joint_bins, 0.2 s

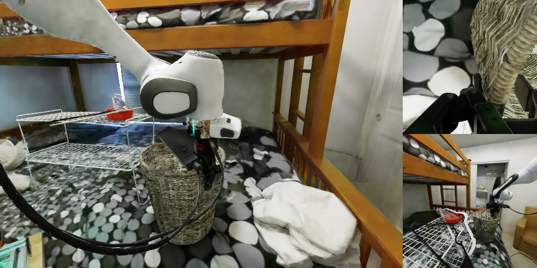R joints -1 0 -11 -133 18 138 -20, 526 -74 240, 13 17 -98, 8 98 18, 40. Camera 219 -473 549, 57 76 -31, 80 -61 -2

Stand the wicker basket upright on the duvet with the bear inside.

128 128 128 128 128 129 127 118
